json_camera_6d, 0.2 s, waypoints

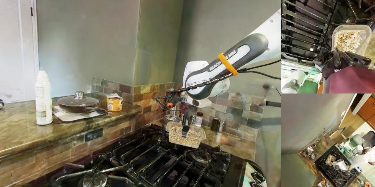R 207 196 716, -6 96 28, 30 -25 92, 3. Camera 436, 9 -98 -20
{"arm": {"position": [0.207, 0.196, 0.716], "rotation": [-0.953, -0.136, 0.271, 0.298, -0.249, 0.922], "gripper": 0.003}}

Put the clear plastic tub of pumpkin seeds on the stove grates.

{"arm": {"position": [0.201, 0.193, 0.727], "rotation": [-0.951, -0.142, 0.275, 0.305, -0.267, 0.914], "gripper": 0.000}}
